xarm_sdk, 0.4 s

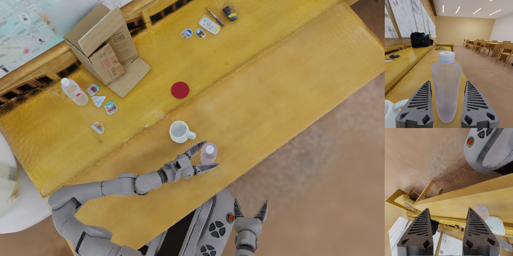R 359 -251 141, 76 5 -64, -28 92 -26, 119. L 491 -20 138, 71 -60 -36, -64 -77 1, 107. Camera 210 -47 1533, 25 10 -96, 36 -93 0
right.set_servo_cartesian([358.7, -250.5, 141.0, -157.9, 45.9, -146.5])
right.set_gripper_position(841)
left.set_servo_cartesian([491.2, -20.0, 138.2, 179.1, -68.7, -39.2])
left.set_gripper_position(755)

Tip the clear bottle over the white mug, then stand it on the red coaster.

right.set_gripper_position(845)
left.set_servo_cartesian([497.2, -22.5, 137.7, 179.8, -68.8, -39.8])
left.set_gripper_position(339)
